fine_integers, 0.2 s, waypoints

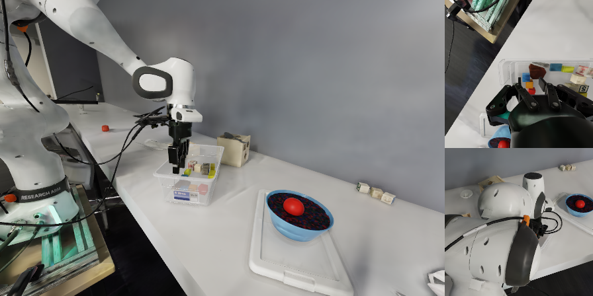R 342 -264 106, -9 -3 -100, 77 63 -9, 52. Camera 63 -749 370, 67 67 -32, 71 -70 5
34237,-26394,10573,-13143,-27727,963,5196

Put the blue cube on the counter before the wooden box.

35553,-27687,10687,-12926,-28119,1430,5224
